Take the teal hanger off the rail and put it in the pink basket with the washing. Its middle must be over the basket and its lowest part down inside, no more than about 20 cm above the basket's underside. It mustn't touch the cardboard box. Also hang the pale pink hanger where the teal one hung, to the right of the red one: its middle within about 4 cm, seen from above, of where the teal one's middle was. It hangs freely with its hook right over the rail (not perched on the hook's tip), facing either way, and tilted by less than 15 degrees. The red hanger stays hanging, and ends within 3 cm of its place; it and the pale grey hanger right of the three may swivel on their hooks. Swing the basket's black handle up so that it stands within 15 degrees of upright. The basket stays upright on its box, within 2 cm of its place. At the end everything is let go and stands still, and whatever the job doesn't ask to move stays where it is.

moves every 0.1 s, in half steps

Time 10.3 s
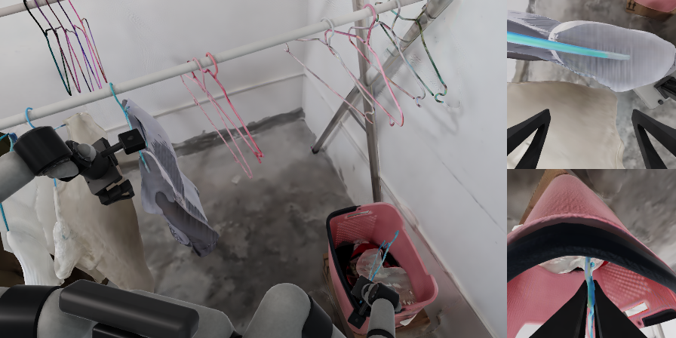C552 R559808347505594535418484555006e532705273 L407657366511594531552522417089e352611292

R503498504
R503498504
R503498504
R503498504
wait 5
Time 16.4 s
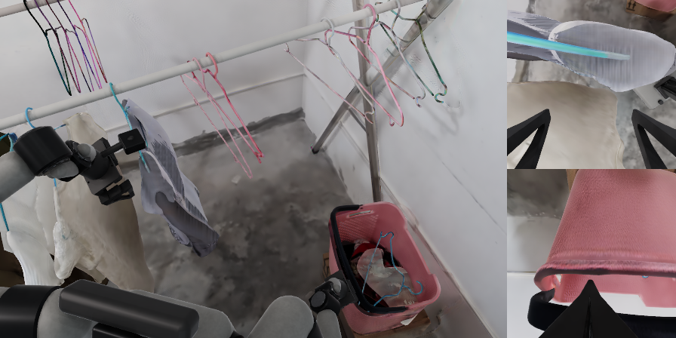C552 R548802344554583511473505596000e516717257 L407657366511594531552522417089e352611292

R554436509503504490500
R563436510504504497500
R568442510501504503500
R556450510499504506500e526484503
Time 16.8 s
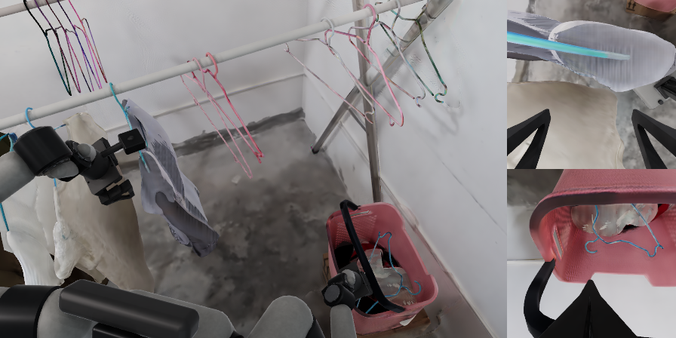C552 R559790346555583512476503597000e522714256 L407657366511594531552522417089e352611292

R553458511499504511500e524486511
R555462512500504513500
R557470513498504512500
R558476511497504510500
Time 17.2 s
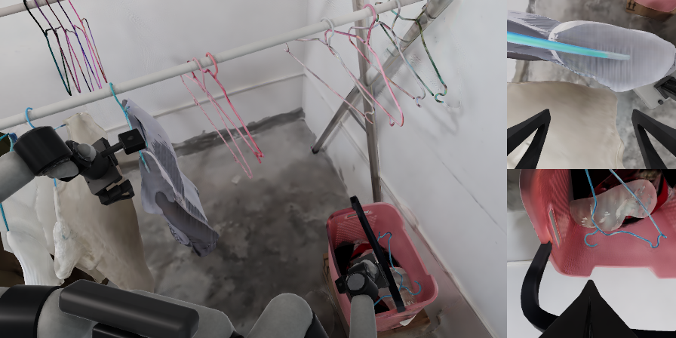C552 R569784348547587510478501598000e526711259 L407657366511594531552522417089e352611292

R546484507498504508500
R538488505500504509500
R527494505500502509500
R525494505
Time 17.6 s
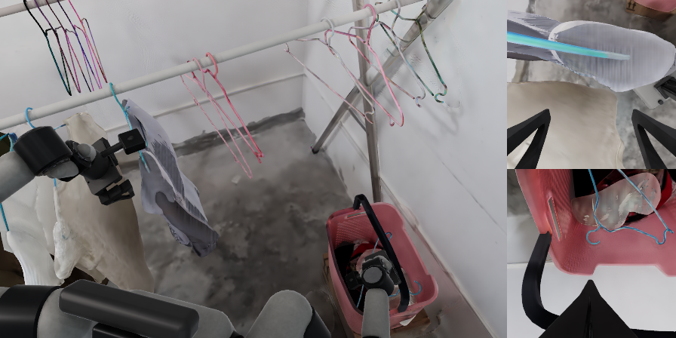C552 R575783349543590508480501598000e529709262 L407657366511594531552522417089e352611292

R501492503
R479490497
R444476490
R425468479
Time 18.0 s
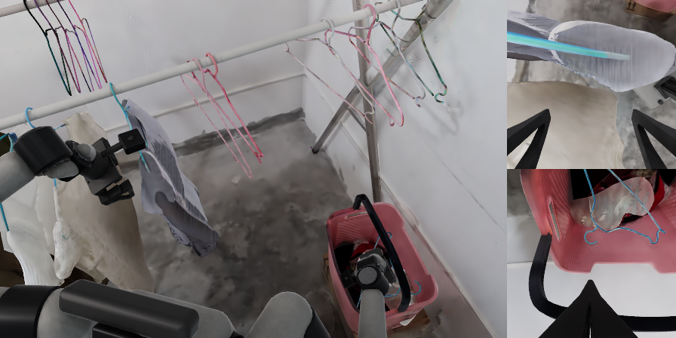C552 R568778349543590509480499598000e528710259 L407657366511594531552522417089e352611292

R451480482
R486498488
R508500490
R507498495
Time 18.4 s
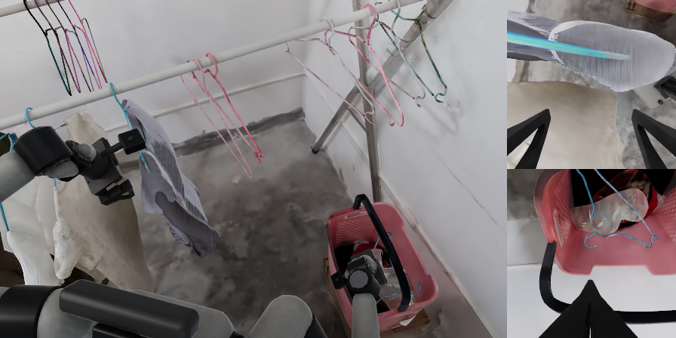C552 R563777348542590510479499598000e526711256 L407657366511594531552522417089e352611292

R506498497
R505500496
R504500497
hold
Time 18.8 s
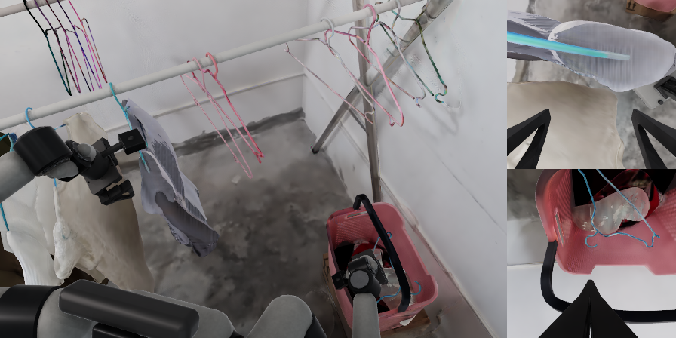C552 R564777347543590509480500598000e527710255 L407657366511594531552522417089e352611292

hold
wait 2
R488480509502486501540
R478460520502472501540
R462436536504458497540
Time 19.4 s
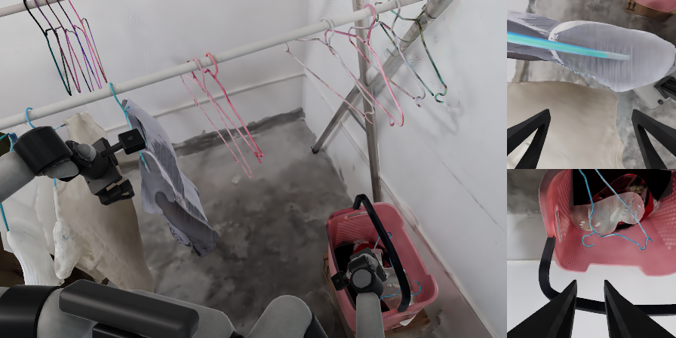C552 R562772349541590513469501595036e530708254 L407657366511594531552522417089e352611292

R454428543505450498521
R451422544505446498508
R455418544506446497500
R452418547505446498500
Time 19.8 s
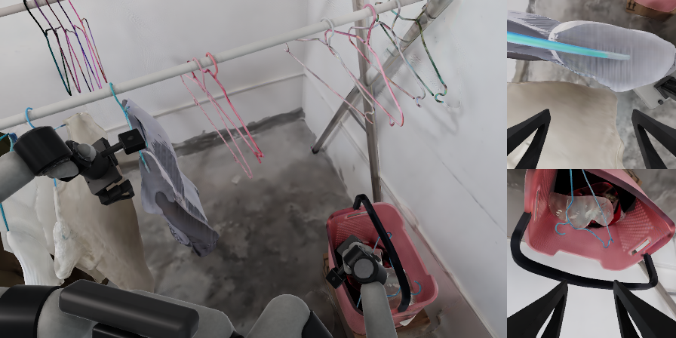C552 R552758356534590528437499578049e537700255 L407657366511594531552522417089e352611292

R451420544505446498500
R453416545506446497500
R450416546505446498500
R446412544505446498500
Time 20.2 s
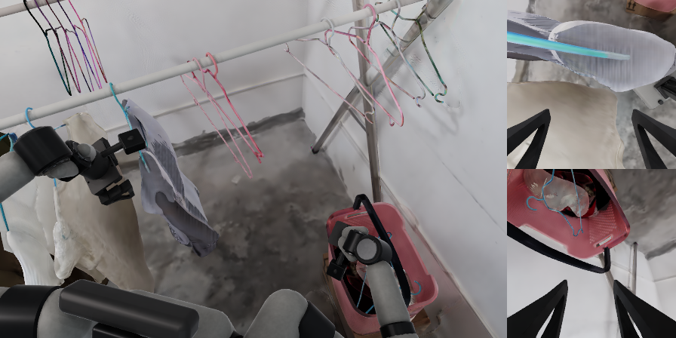C552 R544742364523588541413499550049e544690260 L407657366511594531552522417089e352611292

R442406539505446498500e525460539
R436396533507446499500e520460538
R430390532509446500500
R428380524509450500500
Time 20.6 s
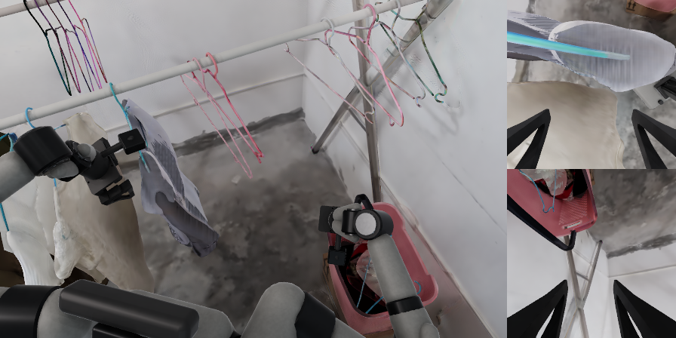C552 R532722371507587550401498516049e549681267 L407657366511594531552522417089e352611292

R431376517510454499500
R431372505510462499500
R431376497509468500500
R434378487509474500500
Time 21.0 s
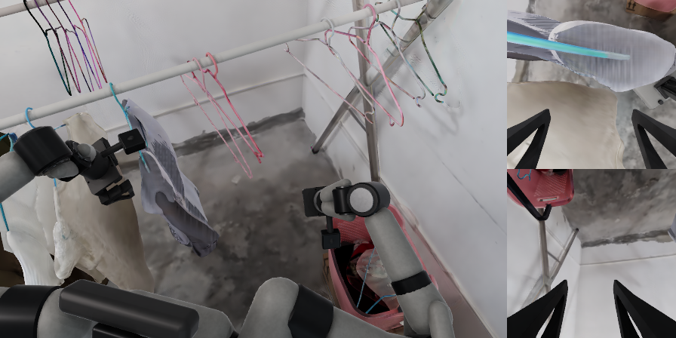C552 R519698371493583555400498491049e552668272 L407657366511594531552522417089e352611292

R439378483509480500500
R438376480510482499500
R444376481511484497500e502430508
R442378482513482498500e498436512
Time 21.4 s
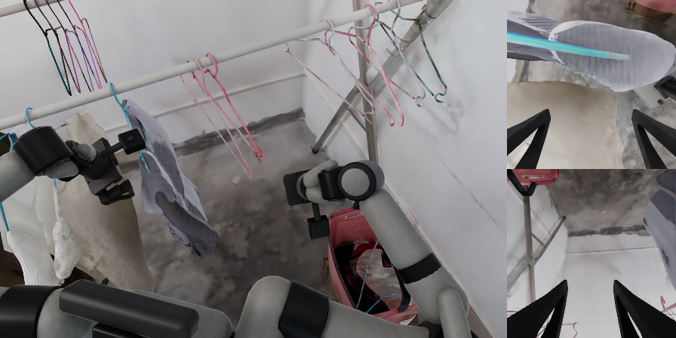C552 R507674367486580559402498480049e554652273 L407657366511594531552522417089e352611292

R436380483512480500500
R424388493512478502500
R420394504514478503500
R409412521519474508500
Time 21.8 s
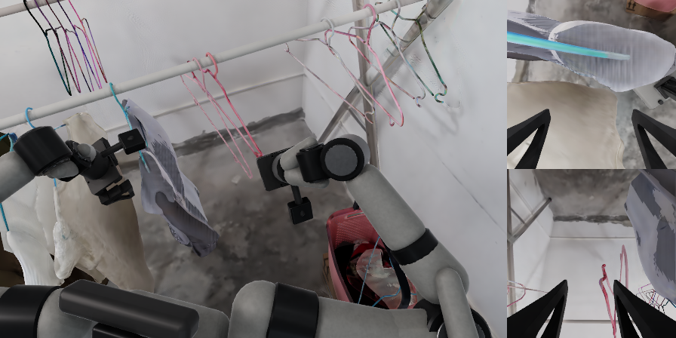C552 R492653367476574563406498466049e552643280 L407657366511594531552522417089e352611292

R405426532521472507500e475518591
R412450536518474505500
R423460533515478506500
R454474518510488503500
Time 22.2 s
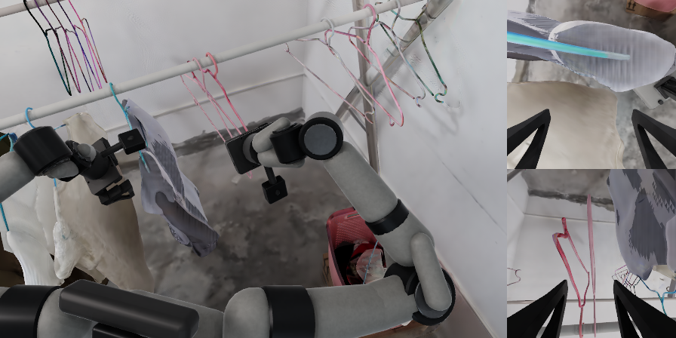C552 R477643373463566565412498452049e547646294 L407657366511594531552522417089e352611292

R481490506504494500500
hold
hold
hold
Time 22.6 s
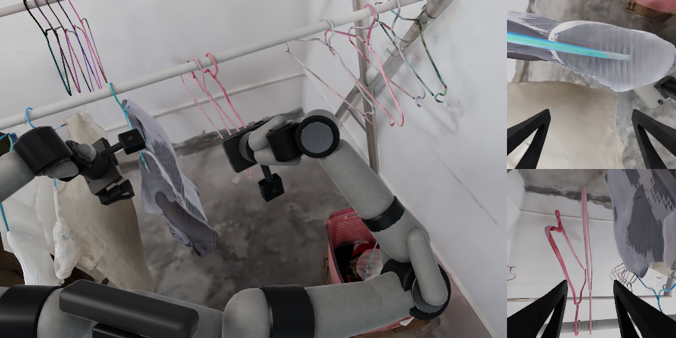C552 R476642373462565566413499451049e546646296 L407657366511594531552522417089e352611292

hold
hold
hold
R494516515497500501500
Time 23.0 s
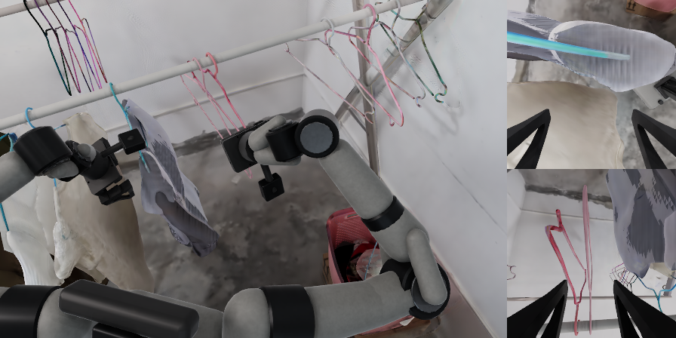C552 R476643374463565566413499451049e546647297 L407657366511594531552522417089e352611292

R487530532494500499500
R478540536495500497500
R474538536496500495500
R473532529
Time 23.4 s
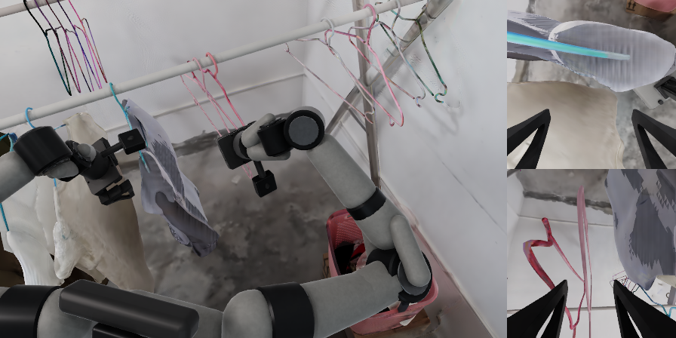C552 R472651381463569562413498451049e542650303 L407657366511594531552522417089e352611292

R481528526497498496500
R490516515
R497508505e500496500
Re504492493
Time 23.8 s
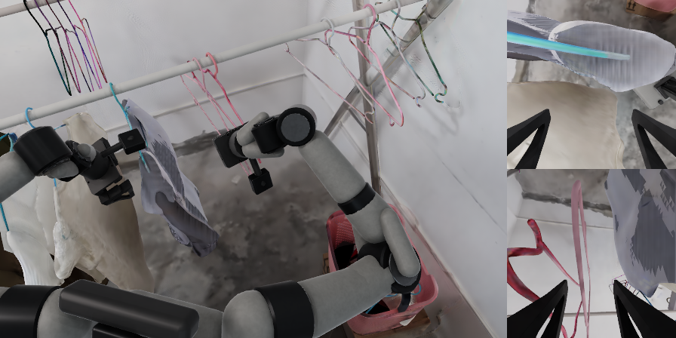C552 R470653384463570561413499450049e540651306 L407657366511594531552522417089e352611292

hold
hold
hold
hold
hold
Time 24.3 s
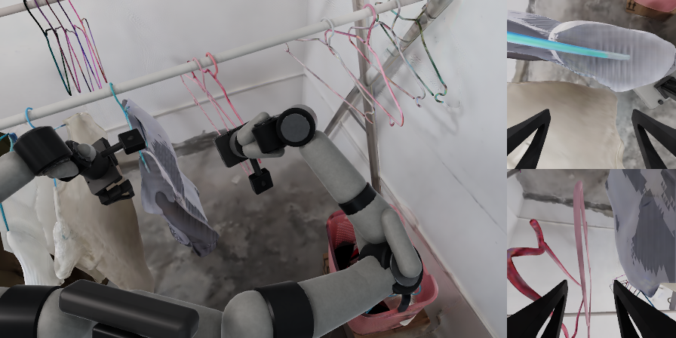C552 R470653384464570562413499450049e540651306 L407657366511594531552522417089e352611292

hold
hold
R505498503500500500460
R511496506500500500460
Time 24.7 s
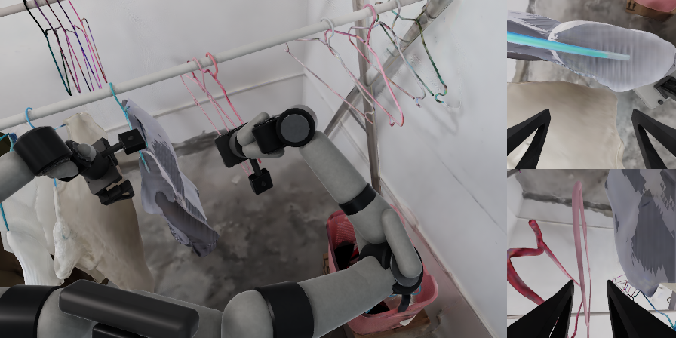C552 R470653383463570561413499450026e541650306 L407657366511594531552522417089e352611292

R512498507500500500465
R510498508500502500485
R506500506500500500495e504490493
R506500506499500502495e505488491
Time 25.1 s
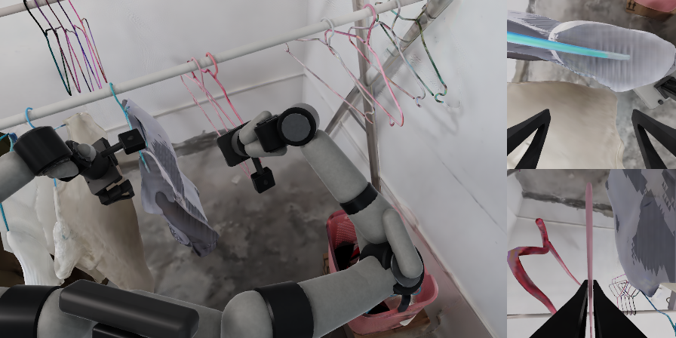C552 R471653384463570561414499449006e541650305 L407657366511594531552522417089e352611292

R507498504500502500495
R505498503
R504480502
R503460504
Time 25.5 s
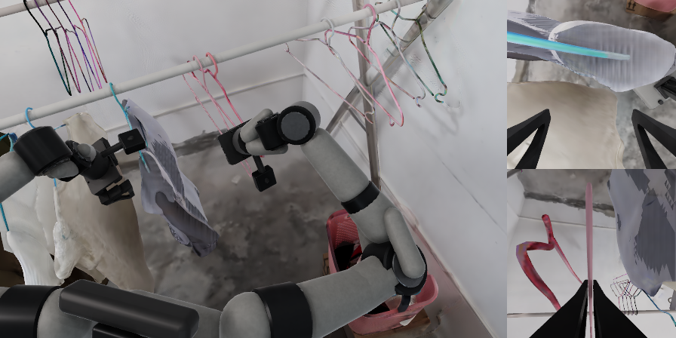C552 R472651385464570562413500450006e541647305 L407657366511594531552522417089e352611292

R504446502
R502444496
R503460490
R505464487
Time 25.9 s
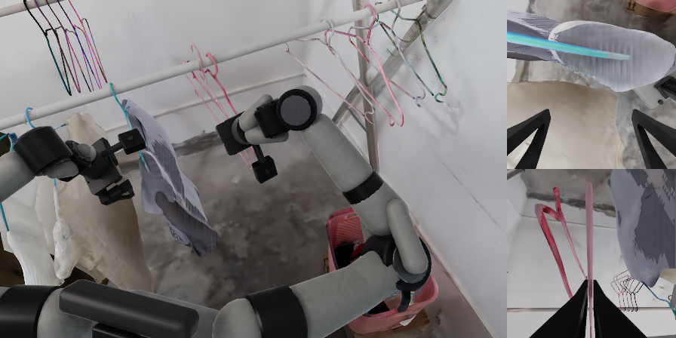C552 R473644384465571561413500450006e541639303 L407657366511594531552522417089e352611292

R513474473e516472463
R523488458e527480446
R532510438
R531520426497500501495
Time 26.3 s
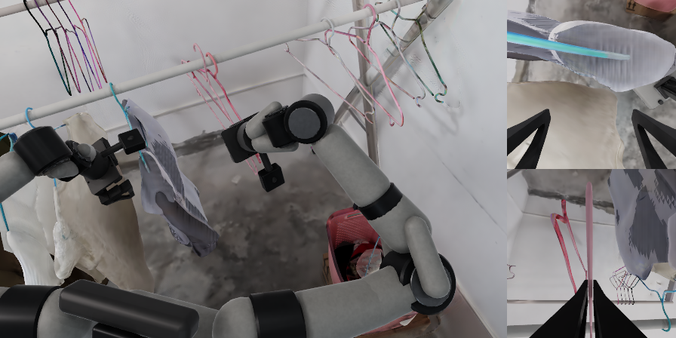C552 R477641374464569563413501450006e545637294 L407657366511594531552522417089e352611292

R523578442485500494495
R516618467478502490495
R505642478476502489495
R510642482477502488495
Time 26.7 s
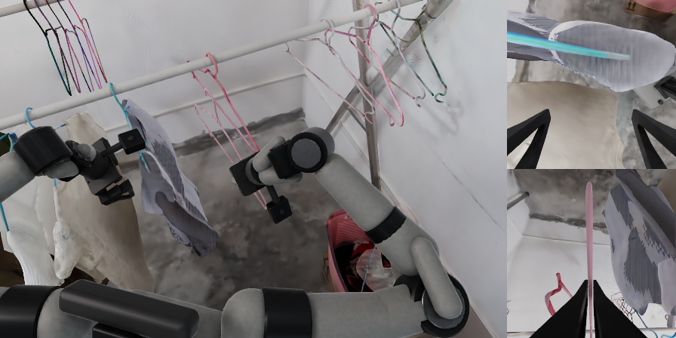C552 R479664367469580552413499450006e549643288 L407657366511594531552522417089e352611292

R510642482477502488495
R511642481477500488495
R537628491479504488495
R568614505481508489495
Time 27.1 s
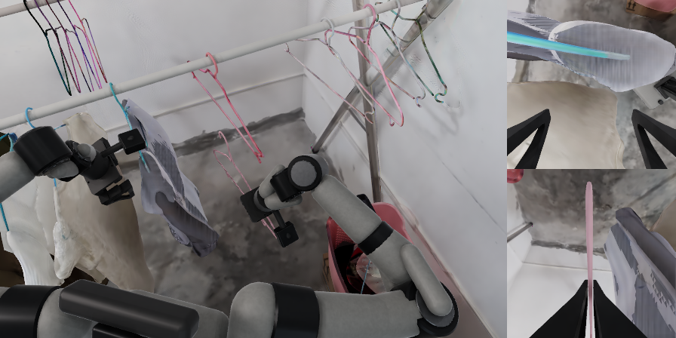C552 R485691364477589539412499452006e549654289 L407657366511594531552522417089e352611292

R608572527489514494495e503564490
R624536536494516499495e502560488
R622490539501516503495
R608458541505514507495
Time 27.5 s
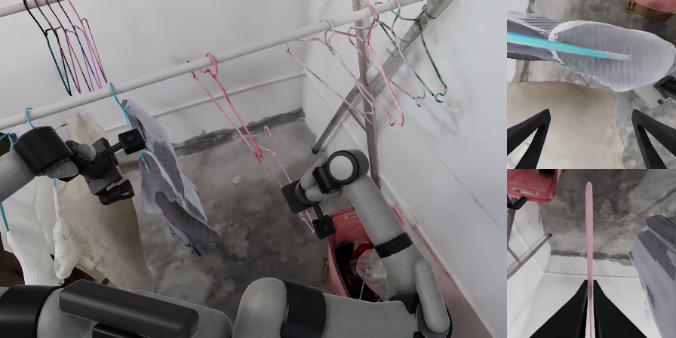C552 R509694372483590540408500462006e550662287 L407657366511594531552522417089e352611292

R562412536515508510495
R529380530520502509495
R498356524524496511495
R498354524525498509495
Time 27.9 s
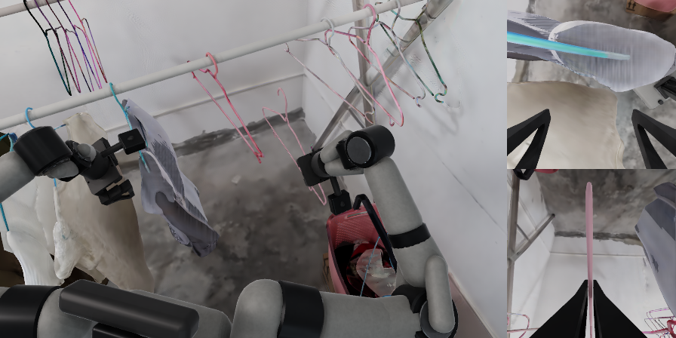C552 R515671378478582553407499463006e550656288 L407657366511594531552522417089e352611292

R495360522525498509495
R487360520524494511495e493444512
R487386516518494510495e493450508
R497406514516500504495
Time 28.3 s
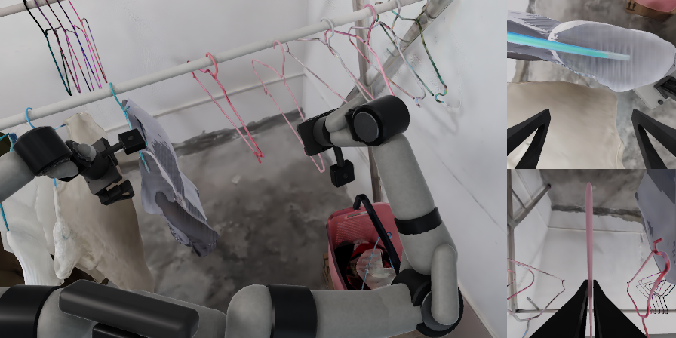C552 R514645381472572564408500461006e549646290 L407657366511594531552522417089e352611292

R498454508510500503495
R495486504
R497504501
hold
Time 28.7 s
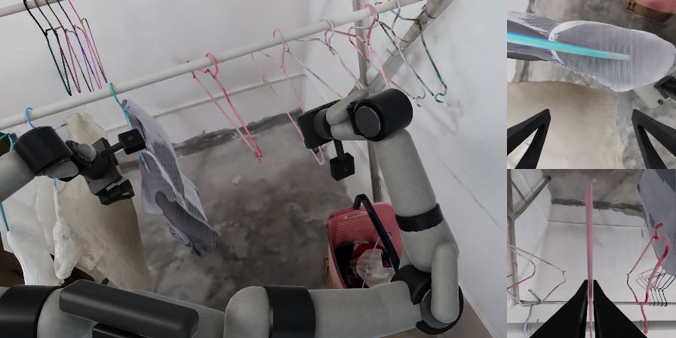C552 R514641382472570566408500461006e548645291 L407657366511594531552522417089e352611292

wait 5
R494500515
R488502530
R483502543
R480500548e481476531
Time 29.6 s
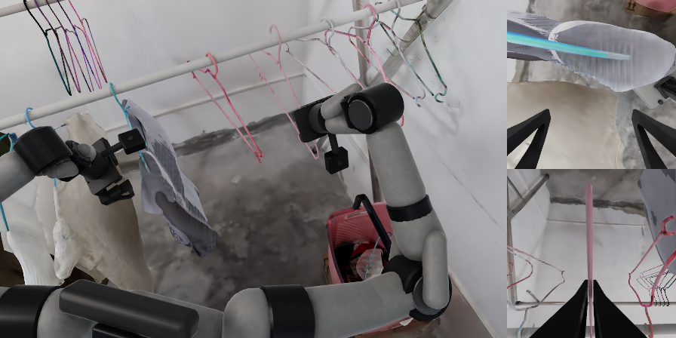C552 R511643389471570566408499461006e546645296 L407657366511594531552522417089e352611292

R479498543e482468520
R484490533
R494494524
R488510514
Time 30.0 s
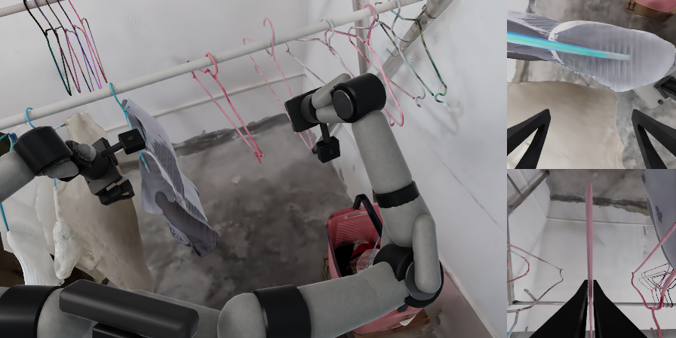C552 R508642394471569566408500460006e544642299 L407657366511594531552522417089e352611292

R493526508e504482484
R498536508e507480474
R509536500
R506524501
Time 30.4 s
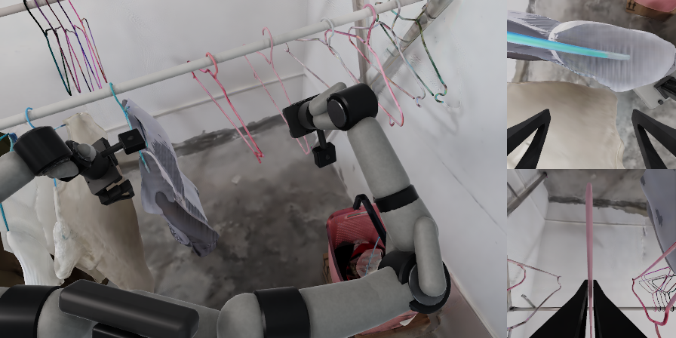C552 R507649396471569566408499460006e545641296 L407657366511594531552522417089e352611292

R502530496
R505532496e507490479
R505520496e504480480
R505506496
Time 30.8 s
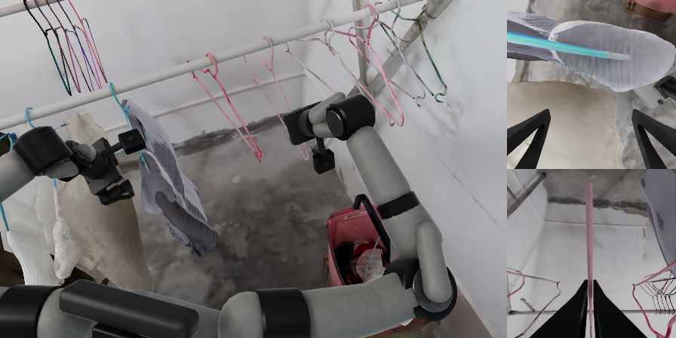C552 R507654396471569566408499461006e546641293 L407657366511594531552522417089e352611292

R505504496
hold
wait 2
R504500500500500500540
R510500503499502502540
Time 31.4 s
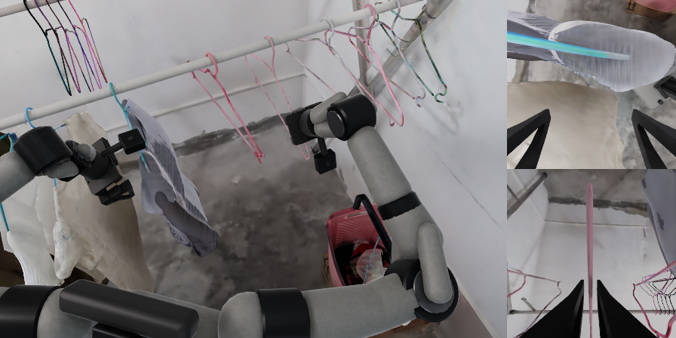C552 R508653396471569566408499460024e546641293 L407657366511594531552522417089e352611292

R509500505499502502540
R505500503499500502531
R514484478500500500518
R523470453500502500508
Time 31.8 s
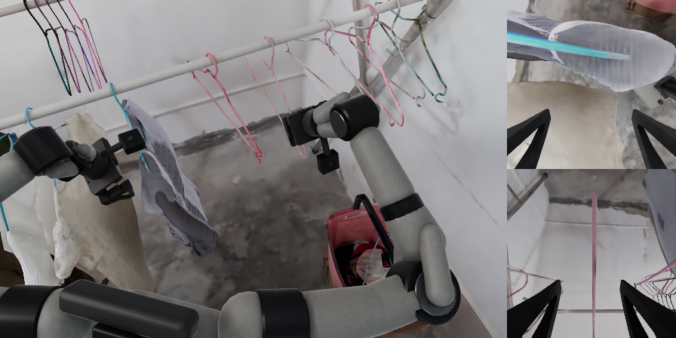C552 R510652394471569566408499461064e547639290 L407657366511594531552522417089e352611292

R531458435
R534458434
R532460438
R530466441
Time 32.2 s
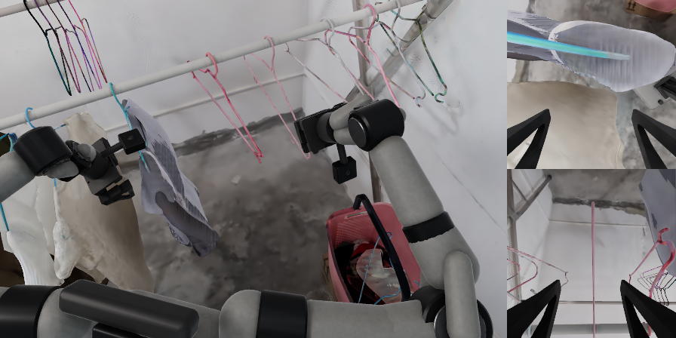C552 R516643381472569567408500461065e549633278 L407657366511594531552522417089e352611292

R516484466
R507498488
R498506499
R496504500
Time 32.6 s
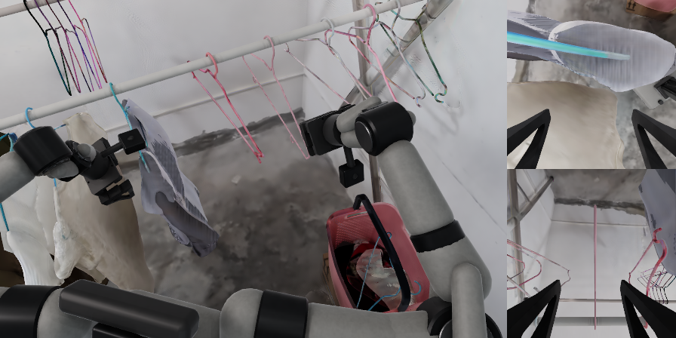C552 R518641378473569567407500462065e549630274 L407657366511594531552522417089e352611292

R496502500
hold
hold
hold
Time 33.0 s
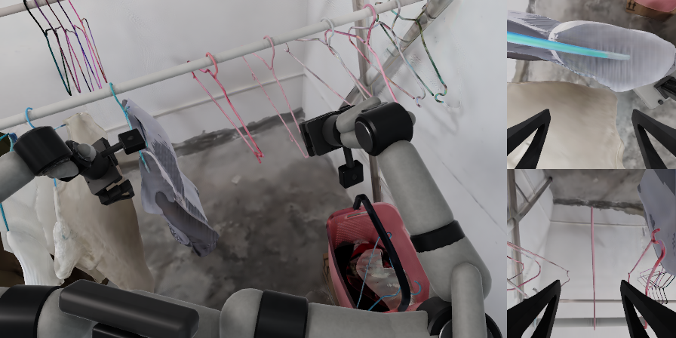C552 R517641378472569567408499462065e549630274 L407657366511594531552522417089e352611292

hold
hold
hold
hold
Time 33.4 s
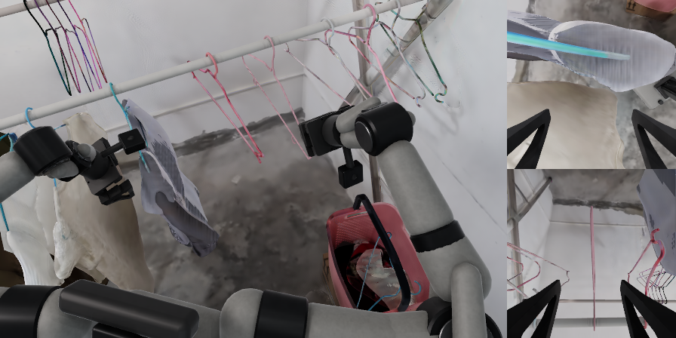C552 R517641378472569567408499462065e549630274 L407657366511594531552522417089e352611292

hold
hold
hold
hold
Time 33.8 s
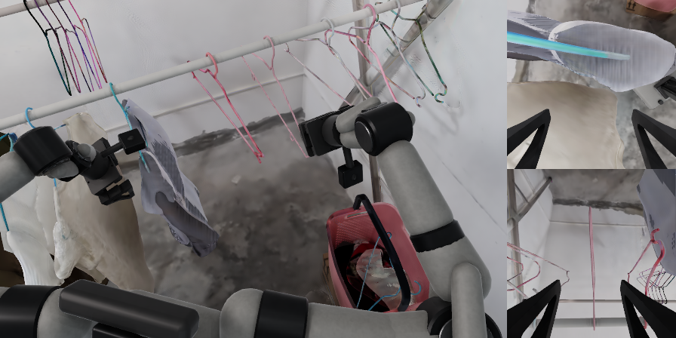C552 R517641378472569567408499462065e550630274 L407657366511594531552522417089e352611292

hold
hold
hold
hold
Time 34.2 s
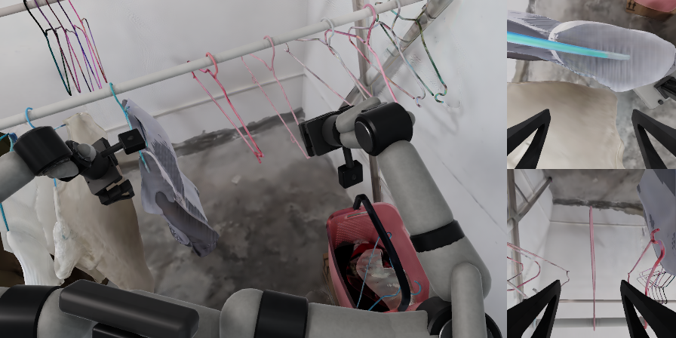C552 R517641378472569567408499462065e549630274 L407657366511594531552522417089e352611292

hold
hold
hold
hold
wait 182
done
